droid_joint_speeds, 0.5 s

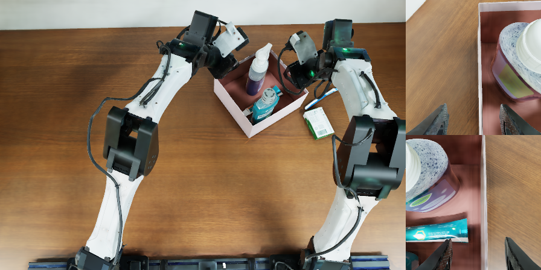R joints -6 120 97 -40 -19 -33, 511 -243 111, 45 29 -84, 53 -85 -1, 40. L joints -25 145 132 -37 22 27, 552 -74 113, 38 -59 -71, -84 -54 0, 40. Camera -1 7 920, 37 0 -93, -1 -100 -1

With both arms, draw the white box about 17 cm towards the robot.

[0.00, 0.04, -0.05, 0.09, 0.00, 0.00, 0.60, -0.01, 0.05, -0.02, 0.07, 0.00, 0.00, 0.60]
